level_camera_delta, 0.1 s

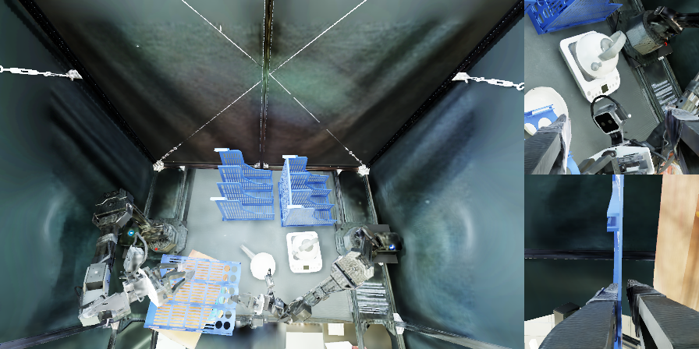R -87 943 -50, -95 -10 29, -10 99 2, 2. L -199 695 35, 75 46 48, 64 -67 -37, 51. Camera 1139, 2 90 44, 100 -2 0

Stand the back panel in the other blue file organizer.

R539476507500502507498 L500500500500500500501
